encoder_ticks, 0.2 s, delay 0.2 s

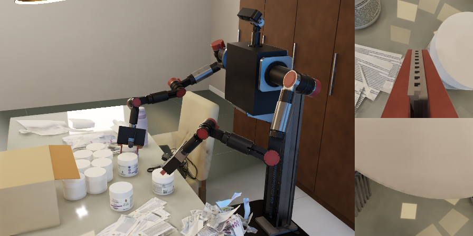R joints 155 -88 -112 -21 41 68 -79, 609 -177 59, 27 35 -90, 96 -20 21, 70. L joints -112 -76 129 -99 -31 67 -1, 530 183 142, 41 -50 -76, -68 -73 11, 0. Camera 985 1617 941, -32 -88 -34, -94 34 0
3813,1044,774,1806,2510,2817,1148,70,776,1181,3521,921,1693,2808,2033,0

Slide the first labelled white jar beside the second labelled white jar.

3800,1010,763,1799,2521,2800,1050,70,776,1181,3521,921,1693,2808,2033,0
